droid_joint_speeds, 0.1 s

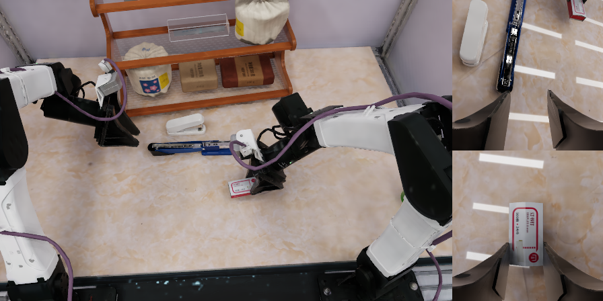R joints 24 95 50 -27 -48 -66, 240 -86 56, -13 77 -63, 99 13 -4, 38. L joints 3 119 85 -65 68 81, 358 180 107, -2 -93 -36, -95 -10 31, 44. Camera -128 -8 745, 56 -3 -83, -6 -100 0

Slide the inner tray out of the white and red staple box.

[0.53, 0.17, 0.29, 0.46, 0.39, 0.91, 0.62, -0.10, -0.05, -0.33, 0.30, 0.22, -1.27, 0.50]
